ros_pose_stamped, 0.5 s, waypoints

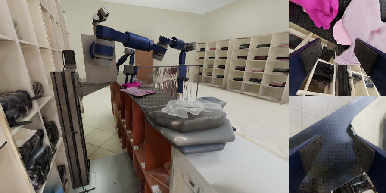R 517 -200 86, -13 -18 -97, -47 -85 22, 52. L 280 355 68, -22 -13 -97, 52 -85 0, 56. Camera -55 -997 320, 34 90 -28, 94 -35 0
right_pose: {position: {x: 0.5167, y: -0.2003, z: 0.0859}, orientation: {x: 0.961, y: -0.251, z: -0.039, w: 0.106}}
right_gripper: {position: 0.0518}
left_pose: {position: {x: 0.2797, y: 0.3549, z: 0.0677}, orientation: {x: 0.955, y: 0.267, z: -0.124, w: 0.036}}
left_gripper: {position: 0.0562}

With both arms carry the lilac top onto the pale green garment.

right_pose: {position: {x: 0.3994, y: 0.0260, z: 0.0659}, orientation: {x: 0.988, y: 0.151, z: -0.003, w: 0.027}}
right_gripper: {position: 0.0520}
left_pose: {position: {x: 0.2798, y: 0.3556, z: 0.0675}, orientation: {x: 0.955, y: 0.268, z: -0.122, w: 0.036}}
left_gripper: {position: 0.0558}
